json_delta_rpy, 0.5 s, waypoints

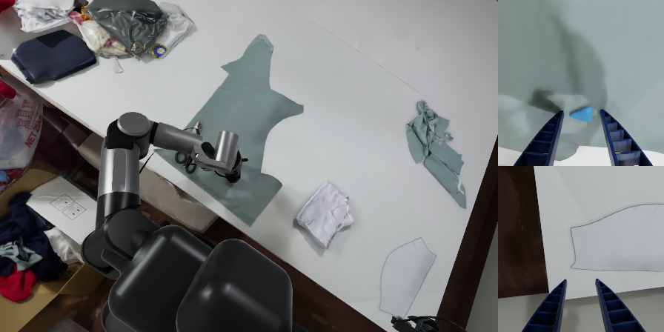R 245 -749 119, 19 -21 -96, 98 10 17, 38. L 376 101 14, 15 -19 -97, 80 60 1, 49. Camera 124 84 1019, 29 -2 -96, 54 -82 18

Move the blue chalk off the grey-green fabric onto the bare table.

{"right": {"position": {"x": -0.2, "y": 0.1, "z": -0.2}, "rotation": {"roll": 0.0, "pitch": -0.1, "yaw": 0.0}}, "left": {"position": {"x": 0.6, "y": -1.9, "z": -0.7}, "rotation": {"roll": -0.4, "pitch": 0.1, "yaw": -0.2}, "grip": 0.15}}
